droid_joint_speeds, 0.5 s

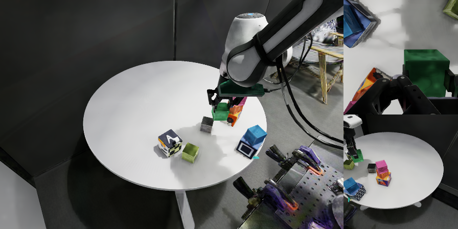R joints 9 14 -8 -139 4 153 37, 498 5 191, 1 0 -100, 62 78 1, 48. Camera 218 488 676, 55 -45 -70, -62 -78 1

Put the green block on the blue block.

[-0.21, -0.33, -0.15, -0.46, -0.16, 0.13, -0.21, 0.92]
